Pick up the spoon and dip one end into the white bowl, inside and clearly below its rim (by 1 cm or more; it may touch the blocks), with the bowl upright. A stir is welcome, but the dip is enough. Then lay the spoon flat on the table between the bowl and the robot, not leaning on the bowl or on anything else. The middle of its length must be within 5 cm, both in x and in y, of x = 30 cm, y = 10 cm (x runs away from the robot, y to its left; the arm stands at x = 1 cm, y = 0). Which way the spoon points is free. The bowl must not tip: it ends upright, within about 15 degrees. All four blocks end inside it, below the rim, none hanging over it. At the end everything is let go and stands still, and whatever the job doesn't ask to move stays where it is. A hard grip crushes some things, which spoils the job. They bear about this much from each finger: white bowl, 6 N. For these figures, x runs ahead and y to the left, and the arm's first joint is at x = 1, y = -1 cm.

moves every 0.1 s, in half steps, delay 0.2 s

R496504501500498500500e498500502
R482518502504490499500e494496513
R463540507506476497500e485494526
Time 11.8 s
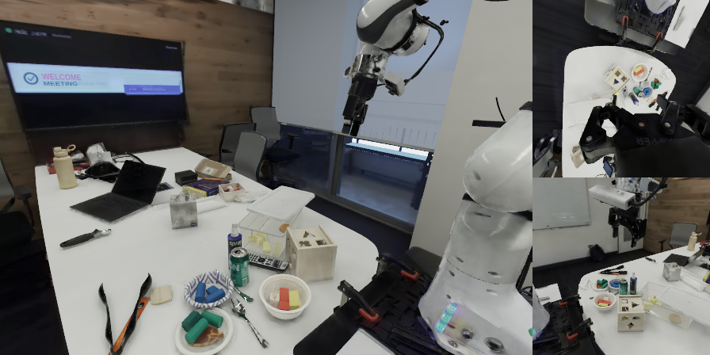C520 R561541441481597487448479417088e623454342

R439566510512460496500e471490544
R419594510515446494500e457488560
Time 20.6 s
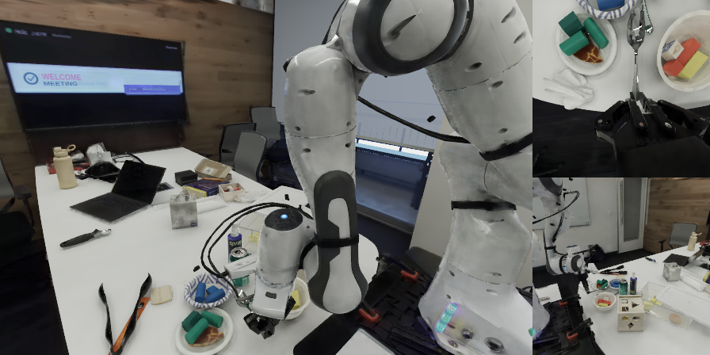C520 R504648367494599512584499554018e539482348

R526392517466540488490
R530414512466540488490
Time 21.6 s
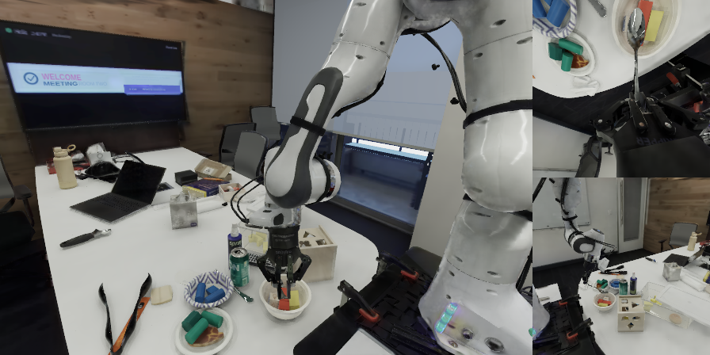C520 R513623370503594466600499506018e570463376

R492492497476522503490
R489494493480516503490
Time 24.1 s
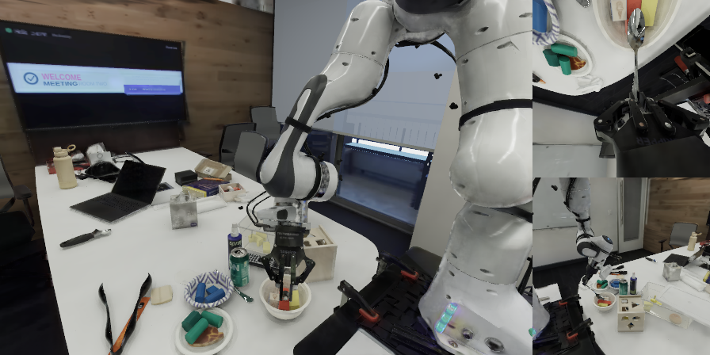C520 R514625369495586450599500490018e571466385

R497530508e488522530
R499528508e490522530
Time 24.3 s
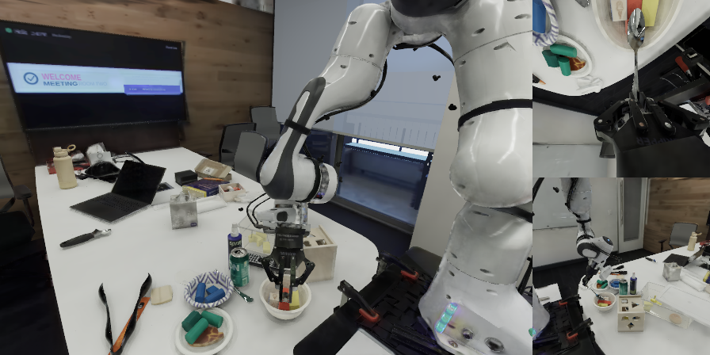C520 R514626369495586450599500490018e570467386

R499526508
R499520508
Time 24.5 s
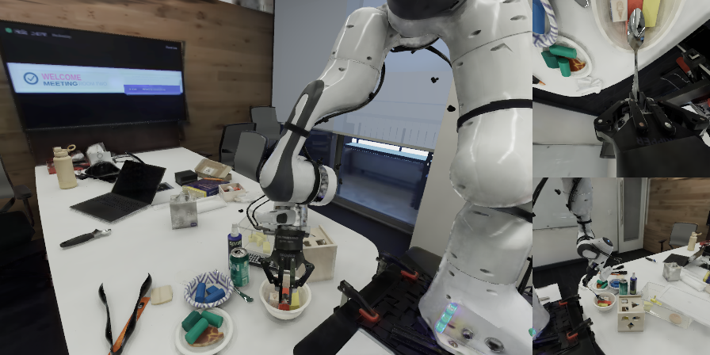C520 R514627369495586450599500490018e569468387

R497514508
R497510506
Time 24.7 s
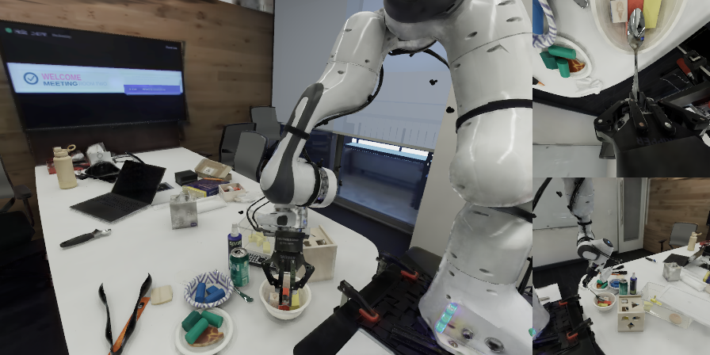C520 R514628369495586450599500490018e569469389

R499508506
R499508504
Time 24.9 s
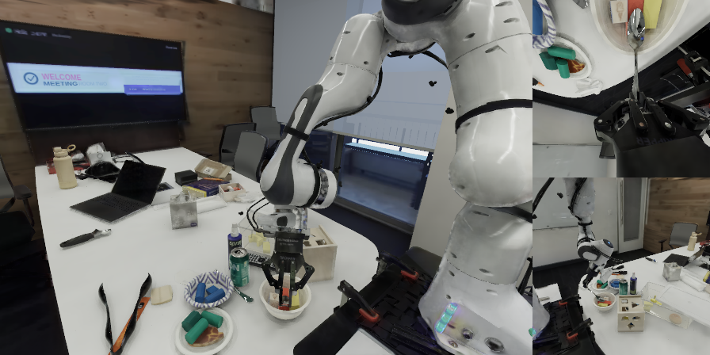C520 R514629369495586450599500490018e569470390

R500506502
hold
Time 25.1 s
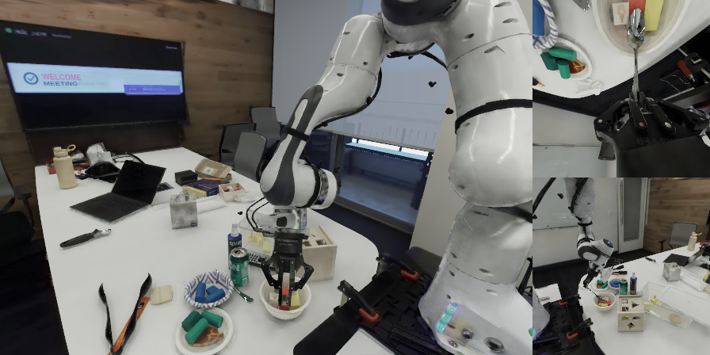C520 R514629370495587451600501490018e569470390

hold
hold
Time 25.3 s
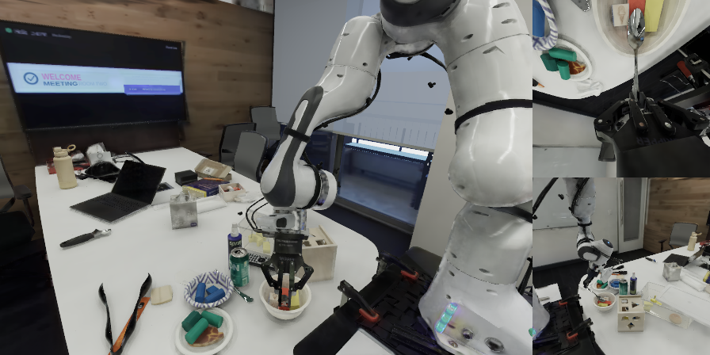C520 R514630370495587451600500490018e568470390

hold
hold
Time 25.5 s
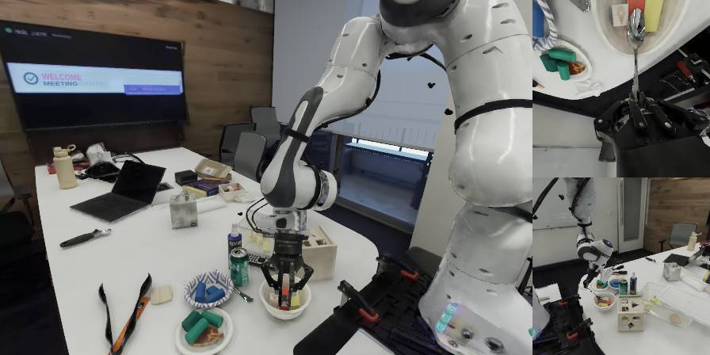C520 R514630370495587451600500490018e568470390

R500478500508508499490
R500456502516516498490
R506444501526528495490
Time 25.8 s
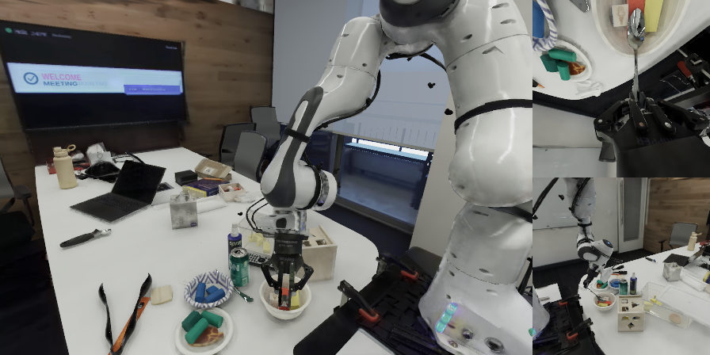C520 R513630370495587452599500489018e568470390

R514436500533534492490
R524446501537538489490
